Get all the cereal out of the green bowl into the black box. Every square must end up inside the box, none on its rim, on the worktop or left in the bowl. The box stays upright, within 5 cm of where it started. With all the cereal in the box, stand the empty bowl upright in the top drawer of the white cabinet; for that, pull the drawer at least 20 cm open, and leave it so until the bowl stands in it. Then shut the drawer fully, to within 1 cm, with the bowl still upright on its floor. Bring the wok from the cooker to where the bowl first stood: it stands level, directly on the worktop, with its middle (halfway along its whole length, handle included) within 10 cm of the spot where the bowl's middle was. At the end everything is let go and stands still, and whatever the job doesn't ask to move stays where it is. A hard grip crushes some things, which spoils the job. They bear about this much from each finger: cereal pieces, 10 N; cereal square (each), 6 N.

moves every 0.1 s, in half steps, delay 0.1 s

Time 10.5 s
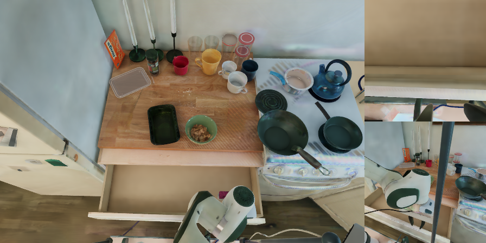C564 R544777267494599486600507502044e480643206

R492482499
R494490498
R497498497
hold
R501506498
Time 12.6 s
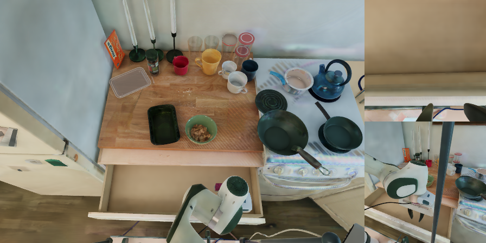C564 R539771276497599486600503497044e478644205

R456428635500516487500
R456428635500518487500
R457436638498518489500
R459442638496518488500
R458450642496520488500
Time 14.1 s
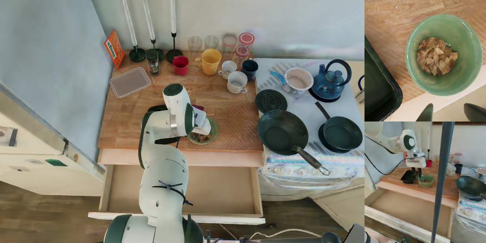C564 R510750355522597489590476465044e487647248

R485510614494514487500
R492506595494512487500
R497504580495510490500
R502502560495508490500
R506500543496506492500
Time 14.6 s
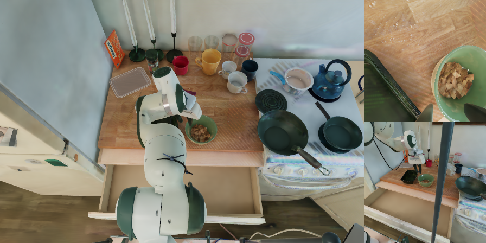C564 R505752373526596487586471458044e489655265

R512498526496504494500
R514498514496502494500
R517496506496502494500
R516496502496502494500
R515496499496500494500
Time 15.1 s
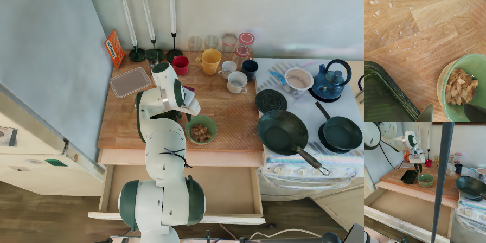C564 R504752377527595487585470456044e489658269

R513496498496500494500
R511498500
R508500501
R506502502
hold
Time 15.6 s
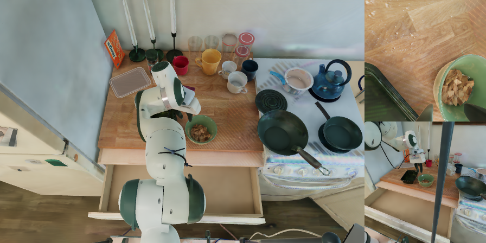C564 R506752377529595485584467457044e489658270

hold
hold
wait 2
R503514497
R506532494
R509548493
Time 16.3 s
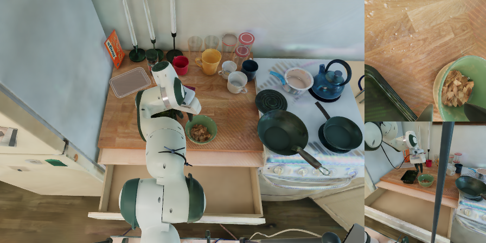C564 R506752377529594485584467457044e489659271

R511558493
R510558497
R509552499
R504536501
R504528501506498502500
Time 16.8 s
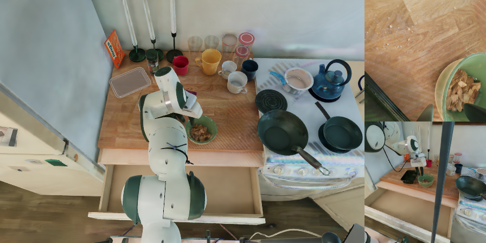C564 R508761376530594482583465457044e490660273

R502524501506498502500
R504524501506498502500
R504524499506498502500
R504526499506498502500
R504528499506498502500
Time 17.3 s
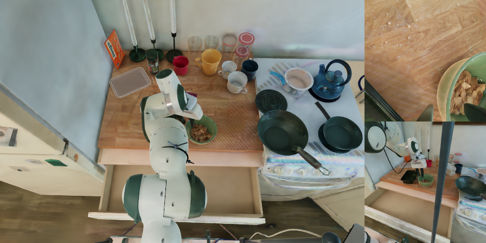C564 R509764375530594482584465457044e490661274

R504524501508498503500
R502518501508500503460
R502512501506500502460
R502508501506500502471
R502508501506498502491
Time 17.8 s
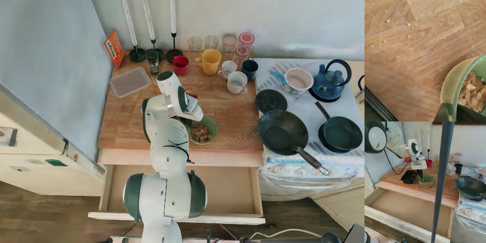C564 R509766375529594482584466457011e490661274

R502506501506498502490
R502506501506498502490
R502506501
R503506499
R501506498
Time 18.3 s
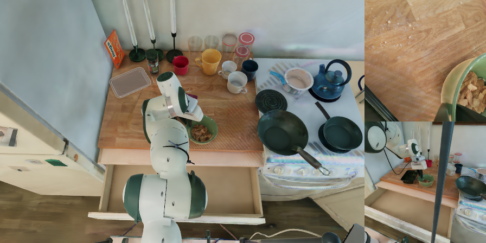C564 R509766375529594484584467457010e490661274

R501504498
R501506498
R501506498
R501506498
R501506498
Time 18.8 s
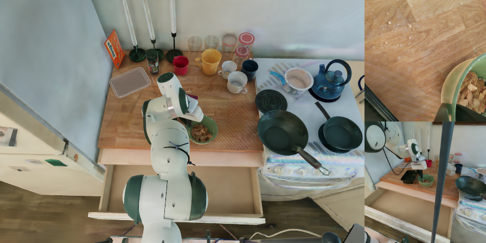C564 R509766375529595485584468457010e491660273

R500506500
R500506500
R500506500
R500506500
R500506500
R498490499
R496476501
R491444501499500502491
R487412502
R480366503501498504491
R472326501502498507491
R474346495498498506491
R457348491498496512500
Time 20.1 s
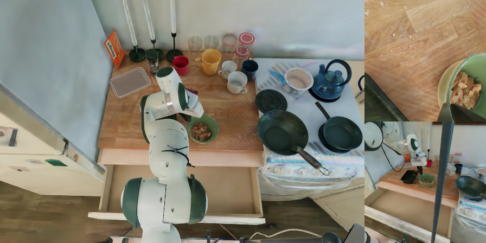C564 R508754378528595489584470455002e490658270

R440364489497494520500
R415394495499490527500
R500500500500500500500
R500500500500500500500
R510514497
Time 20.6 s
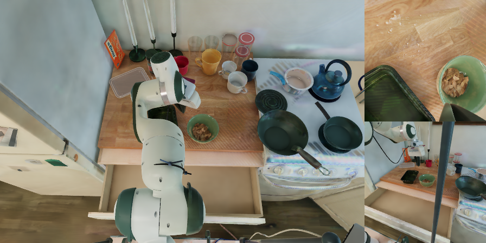C564 R503737379523597494586477455000e488654264

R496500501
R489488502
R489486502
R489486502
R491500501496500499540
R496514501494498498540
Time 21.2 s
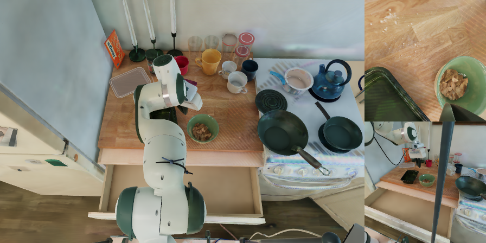C564 R504739379523597493586476455005e489654265

R503538497491498497532
R512560496487498493512
R517574495486498491500
R518582498486496491500
R518582498488498492500
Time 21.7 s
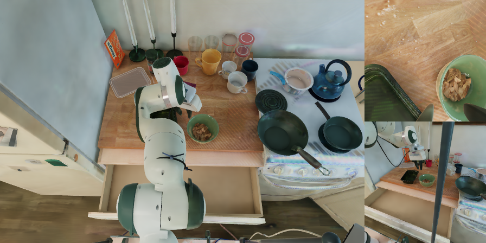C564 R505746378525596489586472458043e489656268

R518574498492498493500
R515554499496498494500
R515544499
R513536498
R514534496
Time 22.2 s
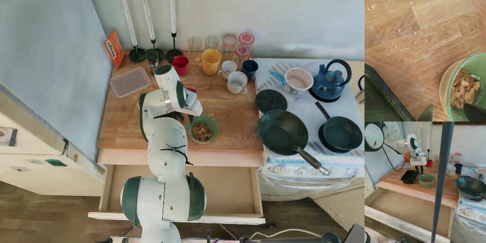C564 R507758378528595485586469460043e489660272

R512532496
R510524497
R510522497
R510522497
R510522497
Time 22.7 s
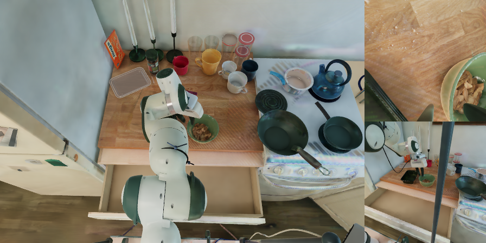C564 R508762377528595485586468460043e490660273

R510524497
R510524497
R509520499501502498460
R507514498501502498460
R506510500501502498472
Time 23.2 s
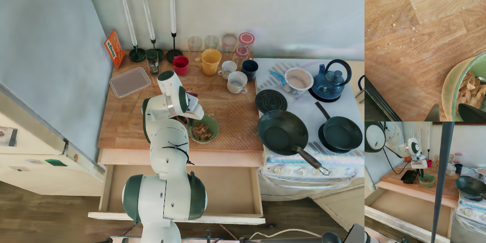C564 R509765377528595485586468460019e490661273

R503508499501500498491
R503508499501500498492
R503508499501500498492
R503508499
R503508499
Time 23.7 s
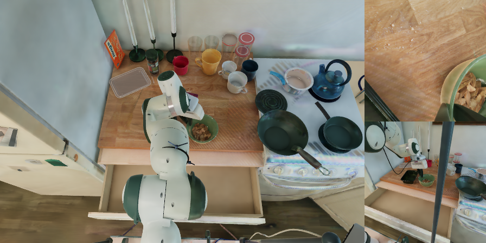C564 R510765377529595485586468460009e490661273

R503508499
R503508499
R503508499
R503508499
R503508499
R503508499
R503508499
R503508499
R503508499
R503508499
R503508499
R503508499499500502514
R503508499499500502512
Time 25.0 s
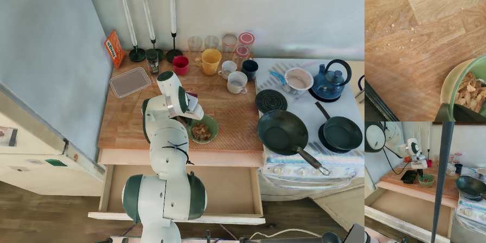C564 R510765377529595486586467460010e490661273

R503508499499500502508
hold
R499492502
R499488502
R501494503
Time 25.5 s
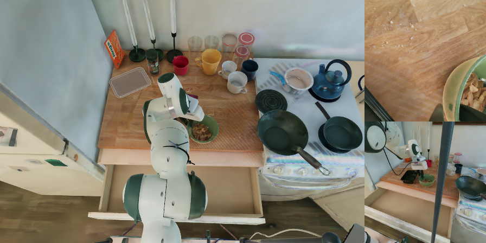C564 R510767376529595486586468460020e490661274

R502500501
R503502499
R502504501500500500480
R500504500500500500480
R500502500500500500490
R500502500500500500490
R500502500500500500490
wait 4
R498488499
R496474501
R489442500501500503490
R485410501
R478364501500498506490
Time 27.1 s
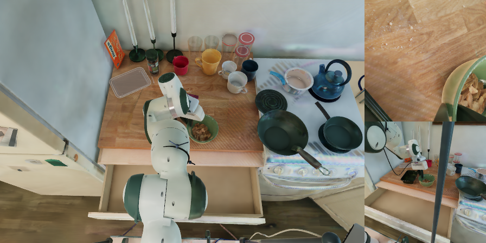C564 R510767377529595486586468459011e490661273

R473328497500496506490
R477352492498496506490
R461350490499494510490
R446354489499492515490
R424376492500490523490
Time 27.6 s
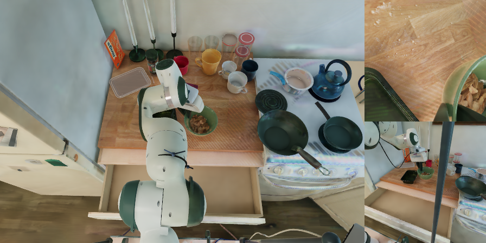C564 R506747379525596489587473458011e489657269

R412392496505488527490
R405412498506488530490
R401430497506488532490
R401440499507486534490
R403446499508486532490
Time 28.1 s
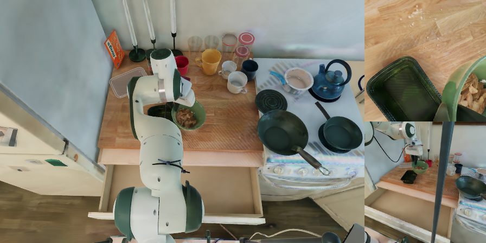C564 R490734381508600495591490460011e487654265

R403448504511486534490
R402448508513486534490
R404450506515486535490
R405458504515486535490
R404464502517486536490
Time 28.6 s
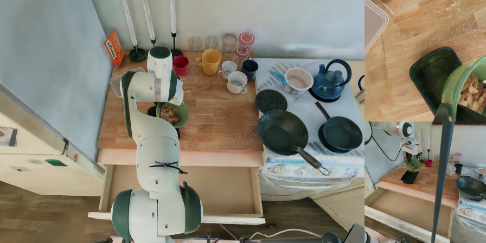C564 R472731383487599500593512465011e486654264

R411468498516488533490
R414474497516488533490
R420476497516488531490
R429478496515490529490
R445476493513490522490
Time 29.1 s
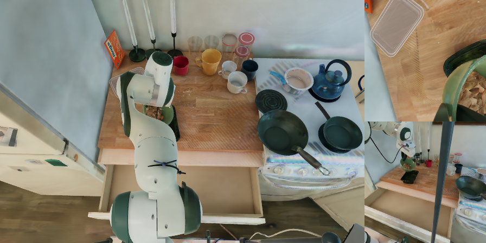C564 R456731386467594506590533471011e486653263

R454474492512492519490
R460472494511492517490
R462470493511492517490
R466470494510494514490
R468468495510494514490
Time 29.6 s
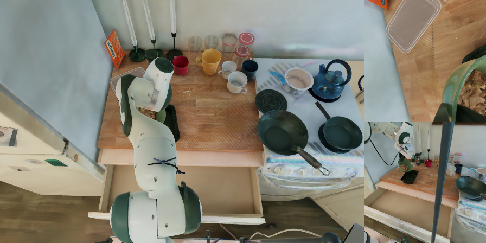C564 R449734386457590508586543474011e486653263

R474468495509494512490
R474466495509494512490
R473468497509494512490
R473468497509494510490
R477468498509494510490
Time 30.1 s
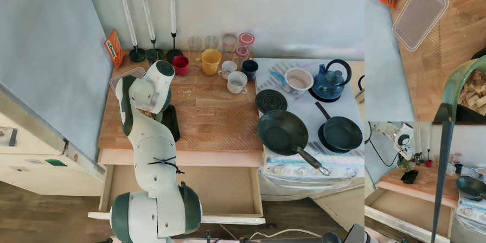C564 R446734386453588509584548476011e486653263

R482466498508496507490
R486464497508496507490
R488464498507496505490
R488464498507496505490
R488464498507496505490
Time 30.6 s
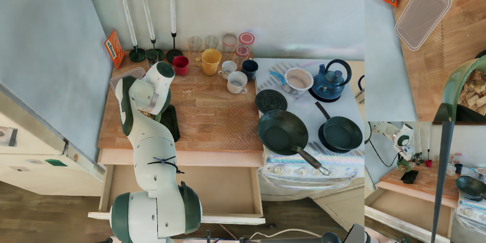C564 R444734386451587510584550477011e486653262

R491466497505496504490
R495474496
R498484495
R499496496
R500504494
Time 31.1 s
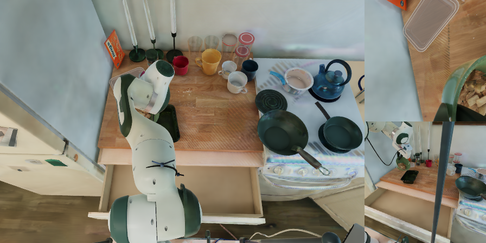C564 R443729386450586513583552480011e486652261

R500506494
R499506496
R501502496
R500500500
hold
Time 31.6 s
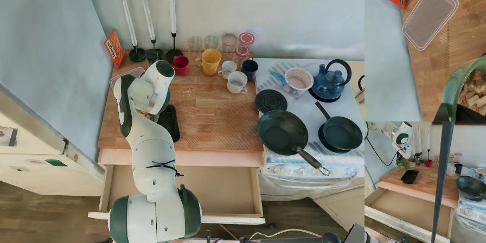C564 R443730386450586511583552480011e486652260

hold
hold
hold
hold
hold
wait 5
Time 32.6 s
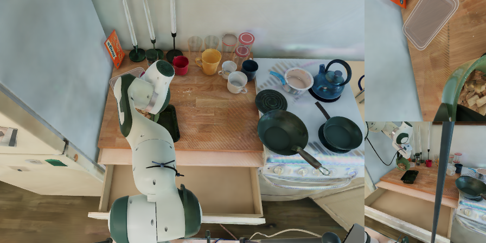C564 R443730386449586511583552480011e486652261

hold
hold
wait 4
R505502498502502505490
R509502499505502510490
R518504496508502524490
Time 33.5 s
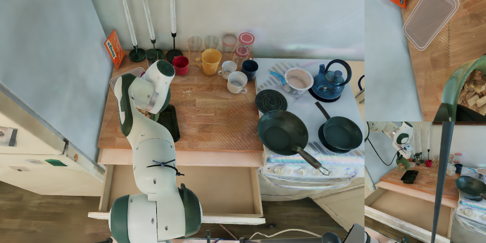C564 R443730386448585511582553480011e486652261

R532508492510502531490
R547508487513504541490
R555506481514504543490
R556500475514502545490
R552494472512502543490
